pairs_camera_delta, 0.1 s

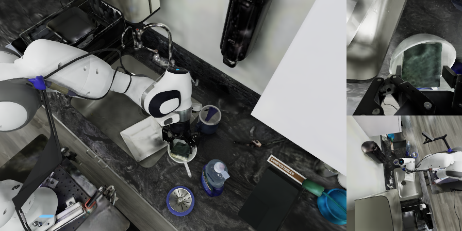R 33 137 946, 6 81 59, 94 15 -30, 77. Camera 955, -2 -47 -88

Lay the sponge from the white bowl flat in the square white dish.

position x=+2 y=+9 z=+5 rotation rx=-0.1 ry=+0.2 rz=+0.1 grip=-1
